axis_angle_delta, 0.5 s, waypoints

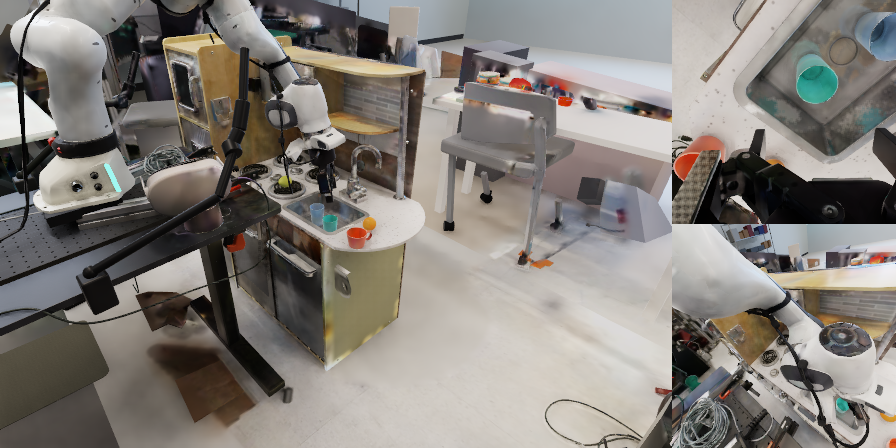R 550 -237 87, 13 -13 -98, 71 70 0, 87. Camera -160 -1103 673, 55 65 -52, 76 -64 0

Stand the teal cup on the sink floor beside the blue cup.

position: -2.3 1.1 1.7; rotation: 0.70 0.71 0.09 2.7; gripper: 8.8
